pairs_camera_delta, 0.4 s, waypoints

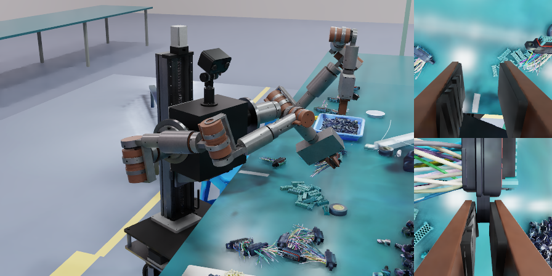R 463 92 1800, 63 61 48, 77 -44 -46, 8. L 524 -108 1920, -6 94 32, -18 31 -93, 23. Base. Camera 861, 0 -94 -34

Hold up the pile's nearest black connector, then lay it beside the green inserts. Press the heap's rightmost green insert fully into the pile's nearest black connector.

R: position x=+27 y=+28 z=+49 rotation rx=+6.9 ry=+11.5 rz=+19.5 grip=-8 | L: position x=+0 y=+1 z=+0 rotation rx=-0.1 ry=-0.1 rz=+0.2 grip=-1 | base forward=+0 left=+0 turn_left=+0.1
